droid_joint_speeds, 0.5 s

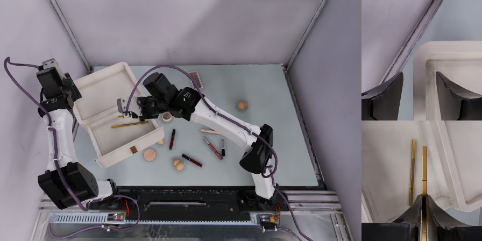R joints 59 115 122 -43 -20 -46, 255 184 283, 11 83 -55, 87 18 45, 6. L joints 23 77 75 -30 -7 -4, 355 475 271, 74 43 -51, 50 -86 0, 44. Camera -175 7 949, 51 3 -86, 1 -100 -2

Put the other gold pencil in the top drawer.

[0.06, 0.24, 0.14, 0.04, -0.07, -0.18, 1.00, 0.00, 0.00, 0.00, 0.00, 0.00, 0.00, 0.48]
